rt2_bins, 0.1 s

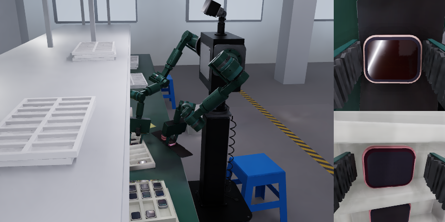R 441 -85 31, 17 10 -98, 97 17 19, 64. L 212 -94 26, 15 -30 -94, -90 -44 0, 51. Camera 435 1775 920, -10 -93 -34, -99 10 0

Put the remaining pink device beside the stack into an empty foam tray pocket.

0 128 128 128 128 128 128 54 128 128 128 128 128 128 122
